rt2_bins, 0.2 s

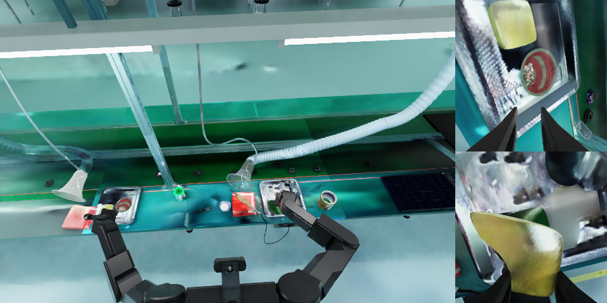R 476 -315 101, 27 -8 -96, -28 -96 0, 39. L 475 615 98, 64 11 -76, 76 -25 60, 23. Camera -55 2 1228, 63 -2 -77, -6 -100 -2

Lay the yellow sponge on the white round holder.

0 126 145 131 127 128 125 183 128 128 128 128 128 128 194
